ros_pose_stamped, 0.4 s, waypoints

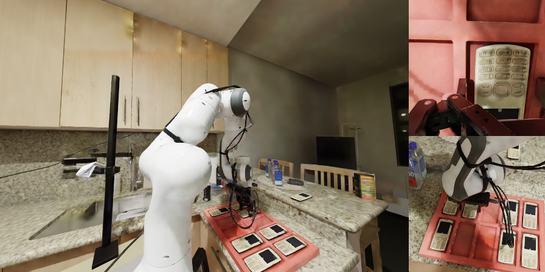R 542 105 28, 0 -1 -100, 29 96 0, 73. Camera -126 -287 467, 65 76 5, 76 -65 -1
pose: {position: {x: 0.5417, y: 0.1053, z: 0.0275}, orientation: {x: 0.148, y: 0.989, z: -0.003, w: 0.002}}
gripper: {position: 0.0734}

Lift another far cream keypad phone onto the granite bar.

pose: {position: {x: 0.5418, y: 0.1053, z: 0.0289}, orientation: {x: 0.146, y: 0.989, z: -0.002, w: -0.002}}
gripper: {position: 0.0402}
